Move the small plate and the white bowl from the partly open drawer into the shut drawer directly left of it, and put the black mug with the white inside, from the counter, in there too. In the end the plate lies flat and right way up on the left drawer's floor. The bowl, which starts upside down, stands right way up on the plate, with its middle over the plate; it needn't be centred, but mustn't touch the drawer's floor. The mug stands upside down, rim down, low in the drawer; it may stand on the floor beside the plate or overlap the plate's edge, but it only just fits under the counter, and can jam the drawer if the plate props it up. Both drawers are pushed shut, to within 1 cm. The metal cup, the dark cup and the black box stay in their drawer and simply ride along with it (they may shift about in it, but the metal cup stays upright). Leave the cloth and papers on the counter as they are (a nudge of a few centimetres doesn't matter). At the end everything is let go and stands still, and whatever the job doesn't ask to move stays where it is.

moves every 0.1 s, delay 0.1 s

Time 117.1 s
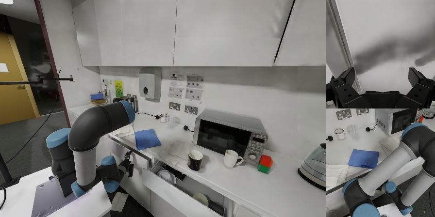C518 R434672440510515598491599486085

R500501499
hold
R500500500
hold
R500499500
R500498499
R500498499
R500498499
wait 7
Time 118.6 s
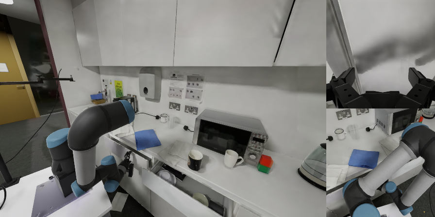C518 R434671440510515598491599486085

hold
R501499500496500503500
R501499501493500505500
R502497502484500511500
R502497503479500514500
R502497503474500517500
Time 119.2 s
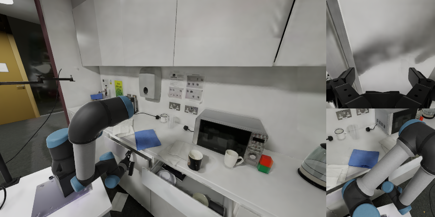C518 R434671440509524597485596477085

R502499504473500517500
R501504502475500517500
R501509501477500515500
R498511497485500510500
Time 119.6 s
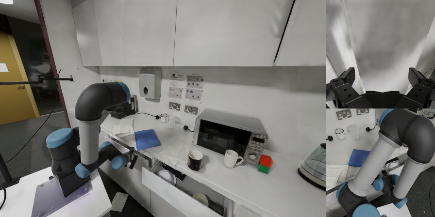C518 R435671441499558581464575445085

R497509496490500506500
R495505491496500502500
R493502490
R490500484499500501500
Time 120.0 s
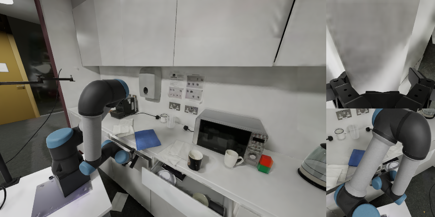C518 R434674440494567574459565437085

R488500481
R484499473497500502500
R481499469496500502500
R478499465496500502500
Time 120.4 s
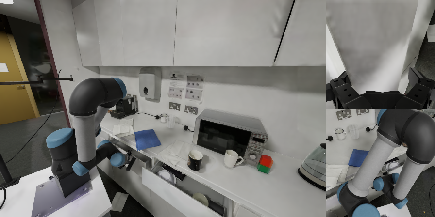C518 R428674432493569572458563435085

R477499465497500502500
R477499465497500502500
R478499466496500503500
R482499471497500502500
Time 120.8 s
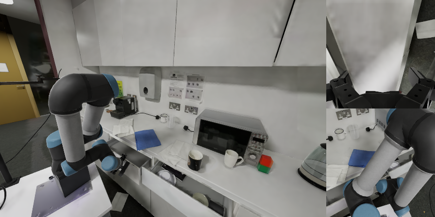C518 R420673419491572569456559433085

R484500475
R490500483
R493500489
R497500495
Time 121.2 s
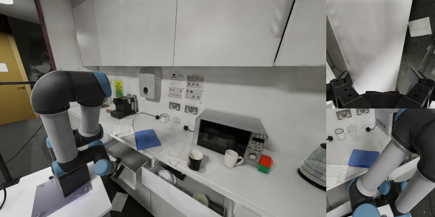C518 R415673411490573568455558432085

R499500498
hold
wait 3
R502496500
R503491500
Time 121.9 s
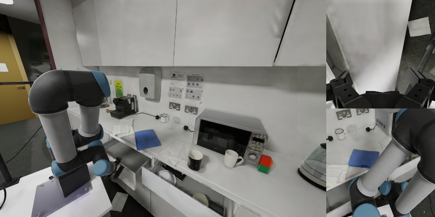C518 R414673410490573568455557432085

R512482496
R519477492
R537480481
R548486473499500500500
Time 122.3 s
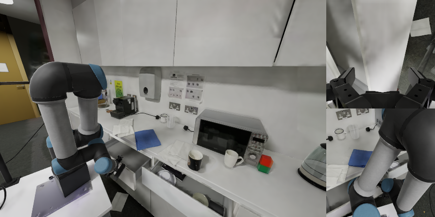C518 R419666408490573568455557432085

R559492465
R561492463
R562495468499500501500
R562496475
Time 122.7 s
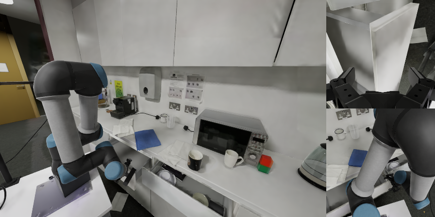C518 R440663396490574567455557431085

R562499490
R563500499499500500500
R559503507
R556505508
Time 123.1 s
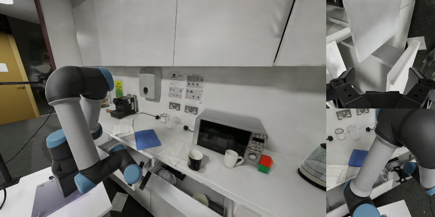C518 R463662391489575566455555430085

R540513506
R527519504500500501500
R511525501
R506526500
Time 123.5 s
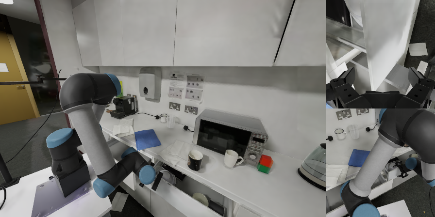C518 R476666393489575565455555430085

R500521497
R498514495
R495506491
R493504489
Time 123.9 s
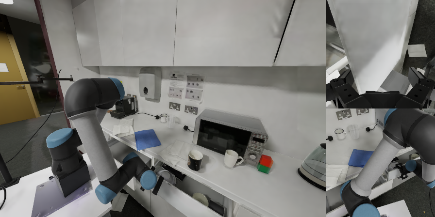C518 R477672392489575565454554430085

R489502484499500501500
R486501480
R482500473
R479500469
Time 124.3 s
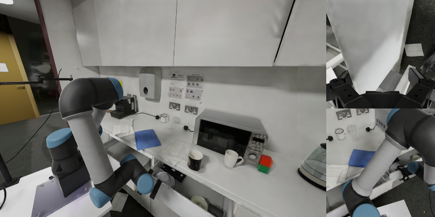C518 R473673386488575565454554429085

R477500467
R477500467
R481500471
R483500475
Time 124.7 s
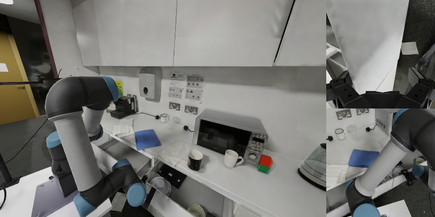C518 R467673376488575565454554429085

R489500484
R492500489
R497500496
R498499498
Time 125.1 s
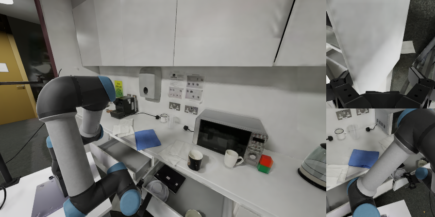C518 R462673369488575564454553429085

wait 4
R500497500
R501493501
R504483502501499498500
R506475502502499496500
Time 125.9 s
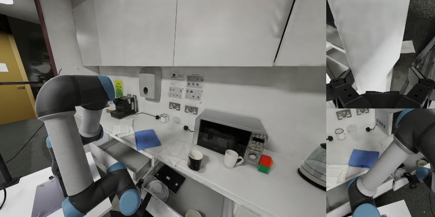C518 R462671368488575565454554429085

R510463500504495490500
R512457499505493485500
R518452496506489478500
R522451493506487474500
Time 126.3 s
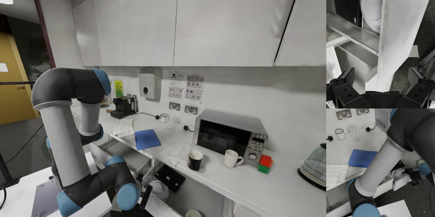C518 R465658369494573568467563429085

R532458490506485471500
R540464490505485471500
R552475489506486471491
R558480489506486472491
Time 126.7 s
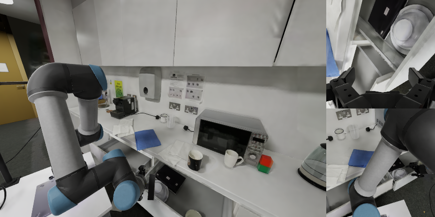C518 R477643365506568573504573432084

R562486489506486472488
R561486490506485472500
R561487490506485472491
R561487489506485472495
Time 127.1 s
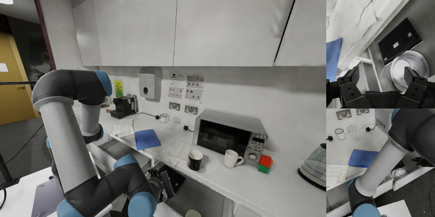C518 R499636361515558580542569441072

R561488490506485472491
R561488490507485471495
R562488490507485471491
R561488490506486472495
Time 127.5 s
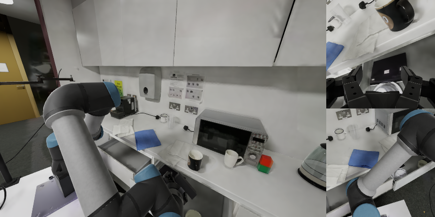C518 R521630357518546587574552457062

R559490492506486473491
R557491493506486473495
R547498501506487475494
R537504507505488477500
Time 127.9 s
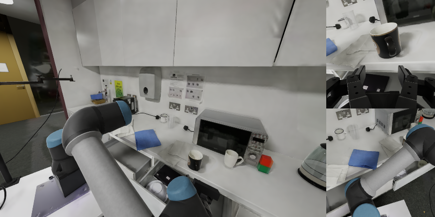C518 R542625353516533593594524475053

R521512516504491483500
R512516519503493486500
R504515517502495492500
R503512513501497494500
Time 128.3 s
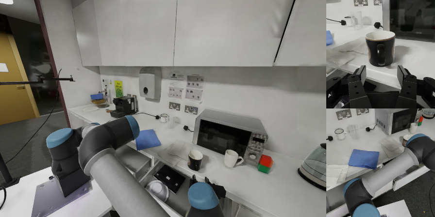C518 R550628358512526596599503487051

R501508507
R501506504
R501502501
hold
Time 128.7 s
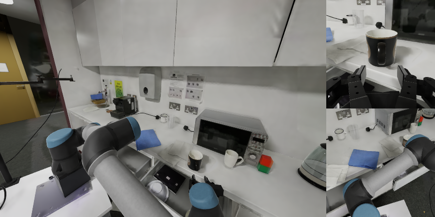C518 R550630360511525596599500489051

R500503501
R500503501
R500502501
R500502501
hold
R501502507
R501503513
R502503525500500501492
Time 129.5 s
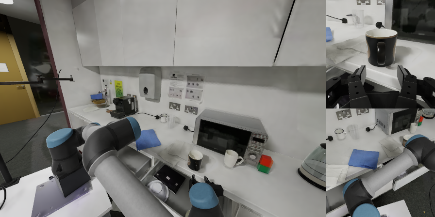C518 R550631361511525596599500489051

R503502531500500500492
R504501533500500500488
R504500529500501499495
R503498520500501500494
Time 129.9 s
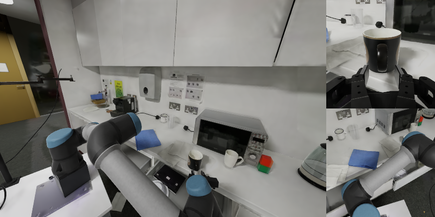C518 R551633372511524596599501489040

R502497513
R501496505499500500463
R501495502499500499464
R501494500500500499466
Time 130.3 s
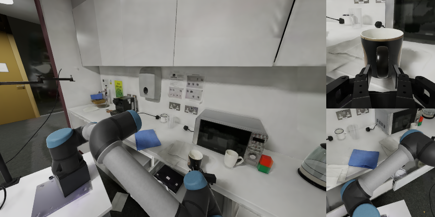C518 R552634376511524596599501488027

R501494500500500499481
R501495500500500500483
R501496499499500500483
R501496500500500500483
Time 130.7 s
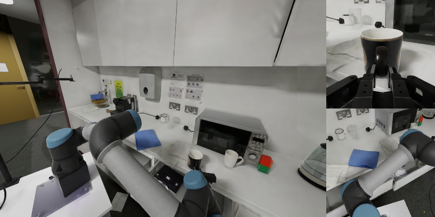C518 R552634377511524596599501488017

R500497500
R500498500
hold
hold
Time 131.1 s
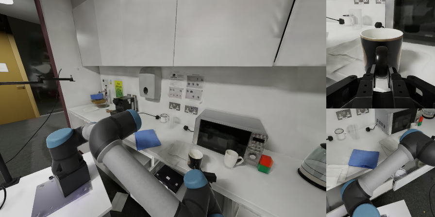C518 R552633377511524596599501488017

R500497499
R500494499
R493486499500499503490
R487480499499499505490
R473472499499499512490
R463468500498500517490
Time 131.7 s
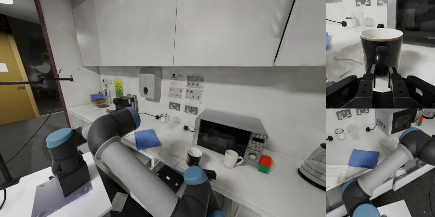C518 R549628377509525596599506489017

R450468504497500525490
R445471509496501529490
R438477516494502535490
R435481520492503537490
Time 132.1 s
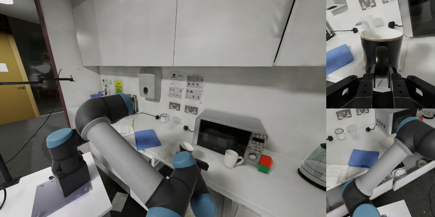C518 R531617379501530595593536488017

R433484524491503539490
R433484525491503539490
R433485526490503540490
R433485526489503540490
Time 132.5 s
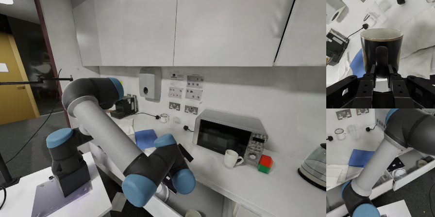C518 R507611388487538592564574479017

R434488527487505539490
R434491527486506538490
R434495527483507537490
R435497527481506537490
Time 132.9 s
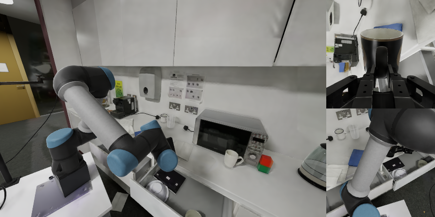C518 R483607397473543586521590462017

R435499528479506536490
R436499528479507536490
R436501528479507534490
R436502529480507533490
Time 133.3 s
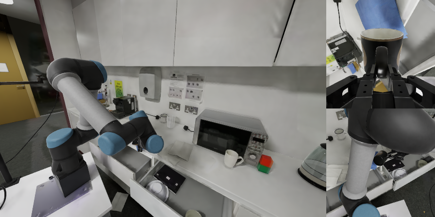C518 R462606406460548578482580442017

R436509533481505529490
R437514536481505526490
R437521540482503522490
R438523541483503520490
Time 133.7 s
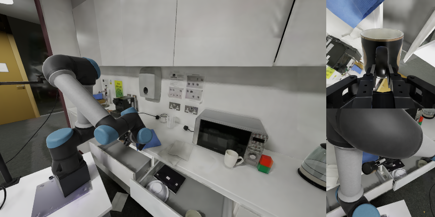C518 R436610419446549568449546427017

R438525542484503519490
R438525542483503519490
R441528540485502517490
R445530538487501514490
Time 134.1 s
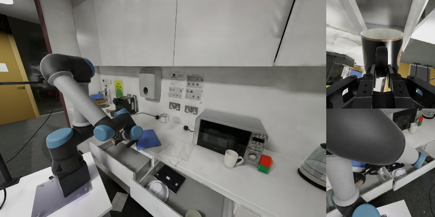C518 R416618433438549561440520423017

R453534533491501510490
R458537529494501507490
R465542525498500504490
R467544523
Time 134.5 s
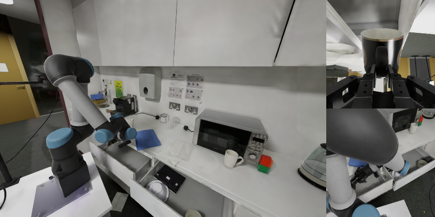C518 R399629445432548556437501422017

R472540520
R474536518500499501490
R481526513
R486518509
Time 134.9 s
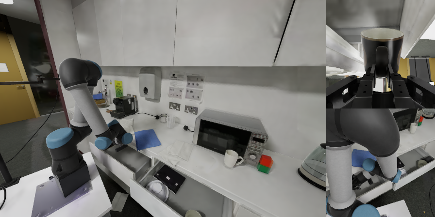C518 R388645453431547555438501422017

R492508503
R495503501
R497501500
R498500500
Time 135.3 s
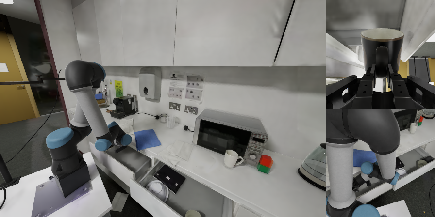C518 R386648455431547555438500421017

R498501500
R498500500
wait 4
R497505504
R495509508
R491518516
R489522521
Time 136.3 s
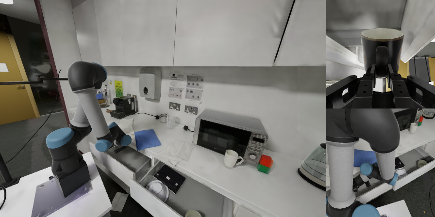C518 R385651457431547555438500421017

R487526524
R488526523
R490525518
R494524513
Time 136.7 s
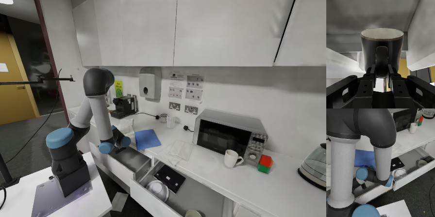C518 R381660465431547555438500421017

R501519504
R507517498
R512513492
R514513490
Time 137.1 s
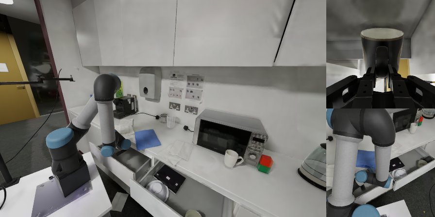C518 R381667466430547555438500421017

R515515488
R515519489
R512523491
R509525493
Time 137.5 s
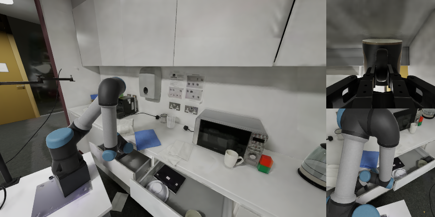C518 R385671463430546555438500422017

R506523495
R504520497
R502514498
R502511499
